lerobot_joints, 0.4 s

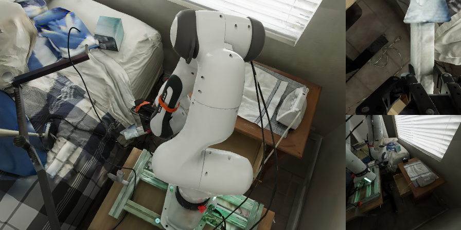R joints 12 38 15 -156 -34 194 104, 219 274 320, -15 26 -95, 72 69 8, 32. Camera -202 -3 1433, 41 17 -89, 40 -92 1
{"j1.pos": 12.4, "j2.pos": 38.2, "j3.pos": 15.4, "j4.pos": -156.0, "j5.pos": -33.7, "j6.pos": 193.9, "j7.pos": 104.1, "grip.pos": 36}

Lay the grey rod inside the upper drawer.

{"j1.pos": 6.8, "j2.pos": 36.8, "j3.pos": 10.3, "j4.pos": -159.8, "j5.pos": -35.0, "j6.pos": 197.2, "j7.pos": 101.5, "grip.pos": 0}
